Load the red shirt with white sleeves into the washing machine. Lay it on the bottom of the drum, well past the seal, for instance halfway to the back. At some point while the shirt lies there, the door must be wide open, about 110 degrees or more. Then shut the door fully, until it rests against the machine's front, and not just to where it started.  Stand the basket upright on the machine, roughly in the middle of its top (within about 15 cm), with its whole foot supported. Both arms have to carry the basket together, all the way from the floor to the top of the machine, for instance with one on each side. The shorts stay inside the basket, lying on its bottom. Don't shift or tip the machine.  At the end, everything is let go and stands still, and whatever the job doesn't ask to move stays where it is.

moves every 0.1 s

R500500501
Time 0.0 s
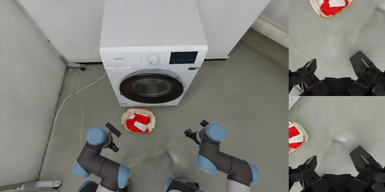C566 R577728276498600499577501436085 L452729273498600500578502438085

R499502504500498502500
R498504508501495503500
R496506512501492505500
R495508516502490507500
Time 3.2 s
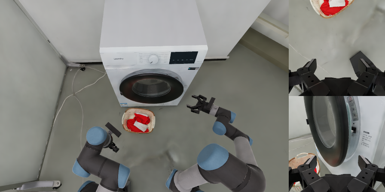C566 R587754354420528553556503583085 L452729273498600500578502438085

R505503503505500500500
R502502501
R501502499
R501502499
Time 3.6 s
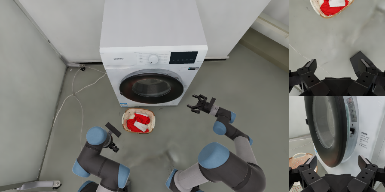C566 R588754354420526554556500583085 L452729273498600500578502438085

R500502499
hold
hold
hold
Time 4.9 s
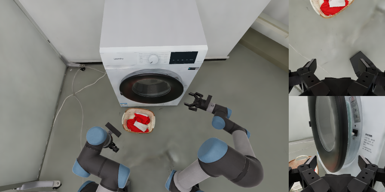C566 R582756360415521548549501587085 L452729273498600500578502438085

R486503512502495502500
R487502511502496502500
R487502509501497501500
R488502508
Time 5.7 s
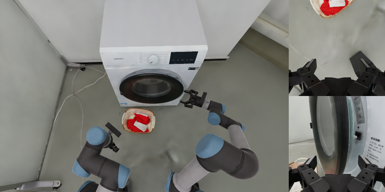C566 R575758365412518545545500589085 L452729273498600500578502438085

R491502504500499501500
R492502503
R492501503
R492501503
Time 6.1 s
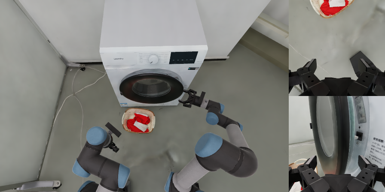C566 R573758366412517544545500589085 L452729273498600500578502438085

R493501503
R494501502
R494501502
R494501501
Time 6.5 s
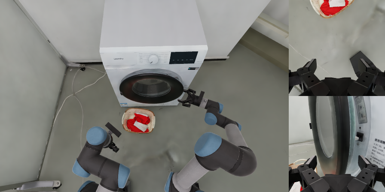C566 R571758367412517544545500589085 L452729273498600500578502438085

R494502501
R495502501
R495501501
R495501501
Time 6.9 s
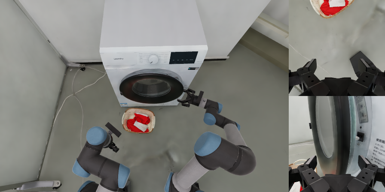C566 R570759368412517544545500589085 L452729273498600500578502438085

R495501501
R495501501
R495501501
R495501501
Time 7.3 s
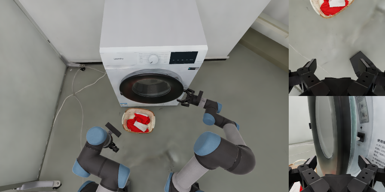C566 R569759368412517544545500589085 L452729273498600500578502438085

R495501501
R495501501
R494501501
R495501500
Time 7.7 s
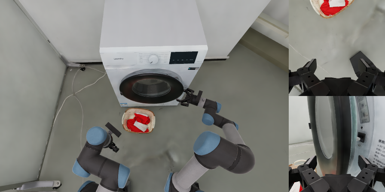C566 R569759369412517544545500589085 L452729273498600500578502438085

R496501500
R497501500
R498500500
R498500500
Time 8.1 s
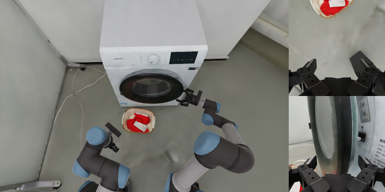C566 R568759369412517544545501589085 L452729273498600500578502438085

R498500500
hold
hold
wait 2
R499499494 L498499501
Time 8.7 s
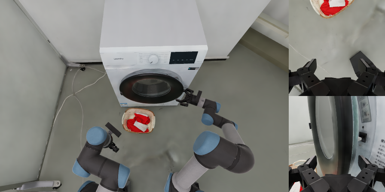C566 R568759368412517544545501590085 L452729273498600500578502438085

R499499488 L497498502501501499500
R499499483 L496497503501501498500
R501499483 L496497504502501497500
R500499483 L496497504502501497500
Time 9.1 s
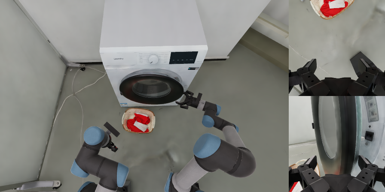C566 R567759363412517544544501590085 L451728274500600501577501437085

R500499483 L496497504502501498500
R500499484 L496497504501501498500
R502499496500499499500 L493495506502502497489
R503499508500498499500 L491493508503503495489
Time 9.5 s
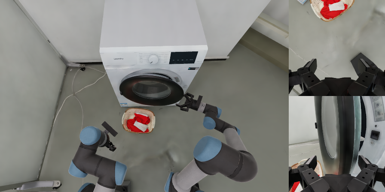C566 R567759360411517543544501590085 L449727275503600503576500435079

R503499516500497500500 L489491510504503494490
R502500516 L489491510504503494500
R502500513501498500500 L490492509503503495500
R497500508 L490492509503503496492
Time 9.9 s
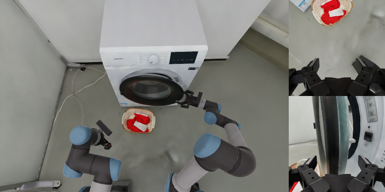C566 R568759365410517541541500591085 L445725278510599507573497432074

R493500503500498499500 L490492510504503495492
R489501500 L489491511505503494492
R490501500 L489491511504503494500
R490501500500499500500 L489491510503503495500
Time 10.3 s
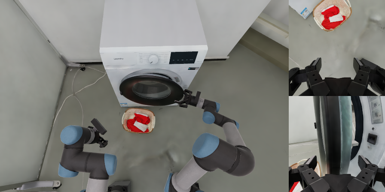C566 R564759365410518539540500592085 L441722281517598511570496429065

R493501494 L490492509503503496492
R496502487 L491493509504502496492
R498501483499499499500 L492493509503502496493
R499500483 L492493509503502495500
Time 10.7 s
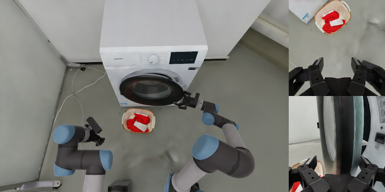C566 R563759361409518538539501592085 L438720283522597513568495427058

R499500483499500498500 L492493509503503495500
R499500483500500498500 L492494508503502496500
R499500485 L493494508503502497500
R499500485500499497500 L494494508503502497492
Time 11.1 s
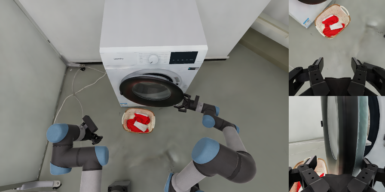C566 R562760356409520537538500592085 L436718286527595516565494424057

R500500484499500497500 L494494509503502496492
R499500483499500496500 L494494509503502496493
R500500483499500497500 L493494509503502496500
R499500483499499497500 L493494509503502496500
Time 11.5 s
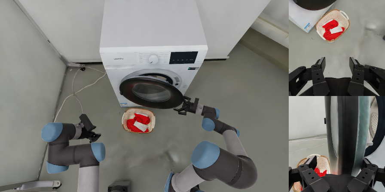C566 R561760350410524537538500593085 L434717288532593518563493422050

R500500483499499497500 L493494509503502496500
R499500483499499497500 L493494509503502496500
R500500488 L495495507502502498500
R499500488499500498500 L495495507502501498492
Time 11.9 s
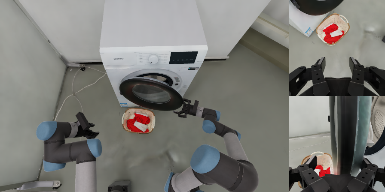C566 R560761345410527535536500593085 L432716291536591519560493421049

R499500486499500497500 L496495508502502497492
R498500482499499497500 L494494509503502496493
R498500483499499497500 L494494510503502496500
R497501484499499497500 L494494509503502496500
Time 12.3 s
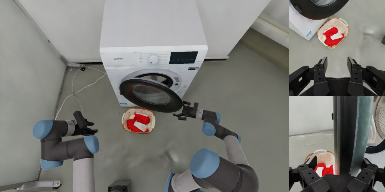C566 R559761339411530534535500594085 L430714293541589521558492419042

R497501483499500496500 L494495510503502496500
R498501483499500497500 L494495509503502496500
R499500488 L496496507502501498500
R498500489499500498500 L496495507502502498492
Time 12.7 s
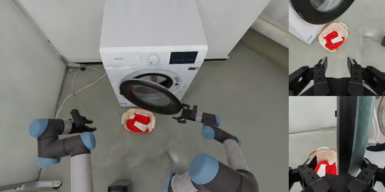C566 R558761334412533533535500594085 L428713296545586522556492417042

R497500487499499497500 L496495508502502497492
R496501483499499496500 L495495511503502496493
R496501483499499497500 L495495511503502496500
R496501484499500497500 L495495510503502496500
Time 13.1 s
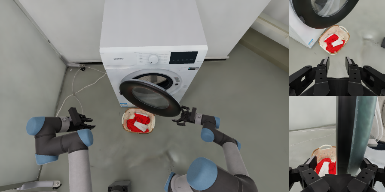C566 R556762329413537531534500594085 L427711299549584524553493416034

R496500484499499497500 L495495510502502496500
R496501484499499497500 L495495510502502496500
R497501488 L496496508502502498500
R497501488499500498500 L496496507502502498492
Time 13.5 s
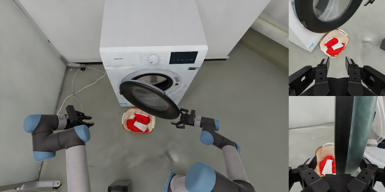C566 R555762324413540530533500594085 L426710302553581524551492414034

R496500488499500497500 L497497508502502497492
R494501484499500496500 L496496511503502496493
R494501485499499497500 L496496511503502496500
R493501484499499497500 L495495511503502496500
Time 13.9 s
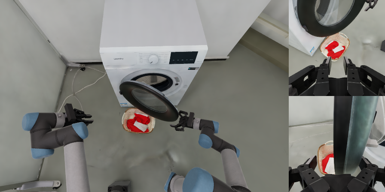C566 R553762319415543529532500595085 L425709305557578525548493413026

R493501484499499497500 L496495511502502496500
R493501483499499496500 L496495511503502496500
R495501489 L497497508502501498500
R495501490 L497497508502501498492
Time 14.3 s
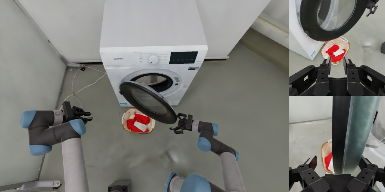C566 R551763314416547528531500595085 L424708308561575526546493411026

R493501488499500498500 L497497509502502497492
R491501484499499497500 L496495512503502496493
R491501485499499496500 L496496512503502496500
R491501485499499497500 L497496512502502496500
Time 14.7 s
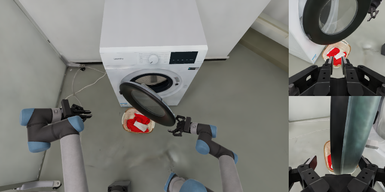C566 R548763310417550526530500595085 L423707312565571526543494410018

R491501485499499497500 L497496512502502496500
R491501484499499497500 L497496512503502496500
R494501489 L497497508502501498500
R494501490499500497500 L497497508502502498492
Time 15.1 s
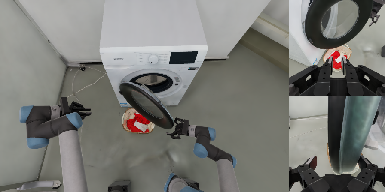C566 R545763305419552525530500596085 L422706315568568526541494409018

R493501490 L497497509502502497492
R490502486499499497500 L497496513503502496493
R490502485499499497500 L497497512503502496500
R490502485499499496500 L497496512503502496500
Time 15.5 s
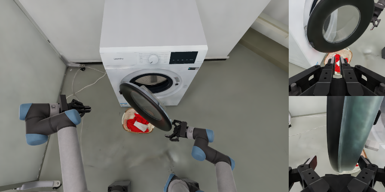C566 R542764301420555524529500596085 L422705319572564526538496408010

R490501486499499496500 L497497512503502496500
R490501486499499497500 L497496513502502496500
R493501490 L498497509
R492501490499500498500 L498497508501501498493
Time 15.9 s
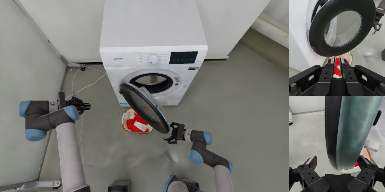C566 R539764296422558523528500596085 L421704322575560526535496407010

R491501490499500497500 L498498508502501498493
R488502487499500497500 L497497510503502497493
R489502487499500497500 L497497511503502496500
R488502487499500497500 L497496511502502496500
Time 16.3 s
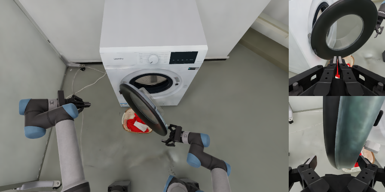C566 R535765292424561522528500596085 L421703326578557526533498406003

R489501488499500496500 L497497511502502496500
R488502487499500497500 L497497510502502497497
R492501491 L498498507502501498497
R491501491500501498500 L498498506
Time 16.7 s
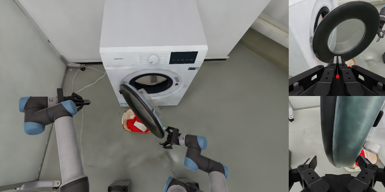C566 R532765289426564522528500596085 L420702328581554525531498405001

R491501491500501497500 L498498505501501499500
R488502488499501496500 L498498506501501498500
R488502489499500497500 L498498506
R487502489499500497500 L498499506501500498499
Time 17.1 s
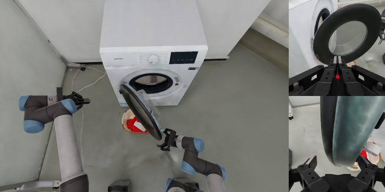C566 R528765285429566522529500596085 L420702330582552525530499405001

R487502488499500497500 L498499506502501498499
R487502488499500497500 L498499506
R492501492 L498499504
R492501492499500498500 L498499502
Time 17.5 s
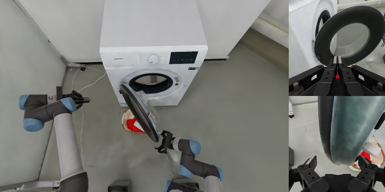C566 R524766282430569521529500596085 L420701331583550525529500404001

R490501492
R486501489499500498500
R486501490500500498500
R487501489
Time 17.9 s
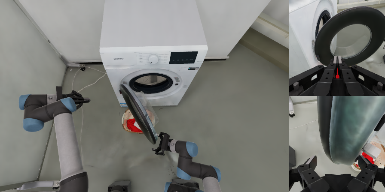C566 R519766279432570520529500596085 L420701332583550525529500404001

R487501490500501498500
R487501490499501498500
R491501493
R491501493
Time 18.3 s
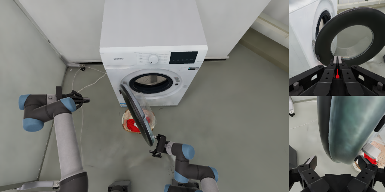C566 R515766276433572521530500595085 L420701332583550525529500404001

R490501493
R486500491
R486501491
R485501491
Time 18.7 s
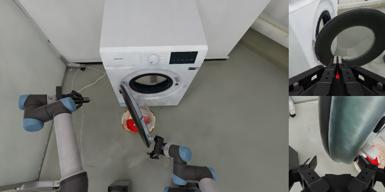C566 R511766273433572521530500595085 L420701332583550525529500404001

R486502491
R486501491
R491501493
R490501494
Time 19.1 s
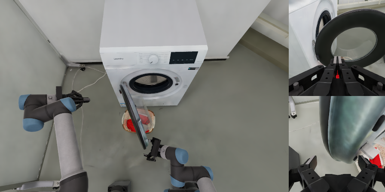C566 R506766270433572521530500596085 L420701332583550525529500404001

R489501494
R485501492
R485501492
R485502492500501500500
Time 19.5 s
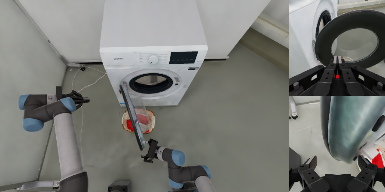C566 R501766268433572521530500595085 L420701332583550525529500404001

R486502493
R486501493
R491501495
R490500496
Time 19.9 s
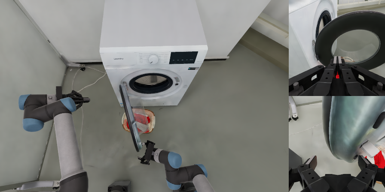C566 R496766265433572521530500595085 L420701332583550525529500404001

R488500496
R484500495
R484500495
R485500496
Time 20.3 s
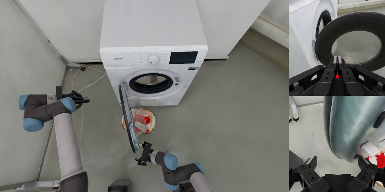C566 R491766263434572521530500595085 L420701332583550525529500404001

R485500496
R485500496500501499500
R489499498
R489499498
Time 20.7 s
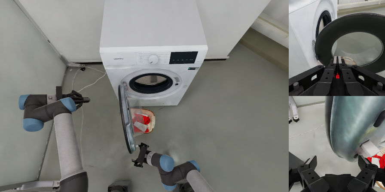C566 R486766262434572521531500595085 L420701332583550525529500404001

R488499498
R484500497
R484500498
R484500498
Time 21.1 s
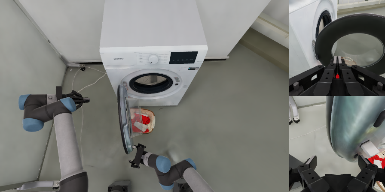C566 R481766260434572521531500595085 L420701332583550525529500404001

R484499498
R484499497
R489499499
R489500499501501500500
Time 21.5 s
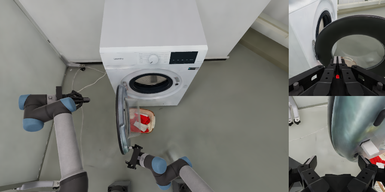C566 R476766259434572521531500595085 L420701332583550525529500404001

R487499500
R483499499
R483499499
R484500499
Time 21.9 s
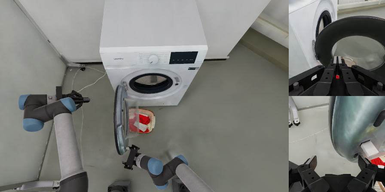C566 R471766259434572522532500595085 L420701332583550525529500404001

R483500499
R483499500
R488499500
R489499500
